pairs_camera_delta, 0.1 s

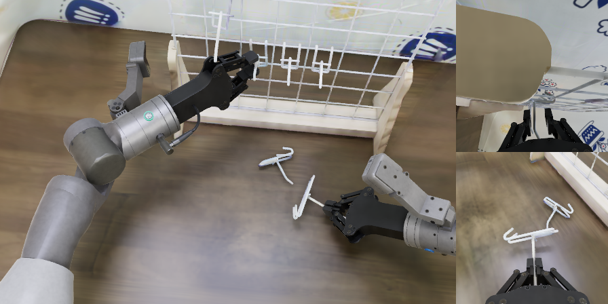R 162 90 910, -74 -11 67, 47 -79 40, 3. L 33 -127 824, 82 -51 25, -10 -57 -82, 21. Camera 905, 0 -43 -90

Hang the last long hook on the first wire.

R: position x=+2 y=-23 z=-35 rotation rx=-3.7 ry=-3.8 rz=+5.5 grip=-3 | L: position x=-11 y=+9 z=-2 rotation rx=-0.2 ry=+0.1 rz=+0.0 grip=+1
